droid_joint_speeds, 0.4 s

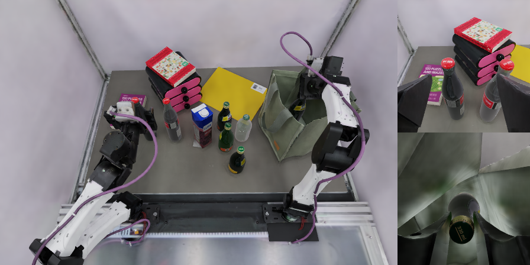R joints -15 103 92 -40 -11 -12, 450 -399 168, 63 3 -77, 2 -100 -3, 31. L joints -30 36 39 1 -30 3, 281 244 327, 100 0 6, 0 -100 0, 85. Camera -172 13 959, 49 3 -87, 0 -100 -4

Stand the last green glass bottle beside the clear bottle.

[-0.03, -0.23, 0.29, -0.34, -0.08, -0.01, 1.00, 0.00, 0.00, 0.00, 0.00, 0.00, 0.00, 0.00]
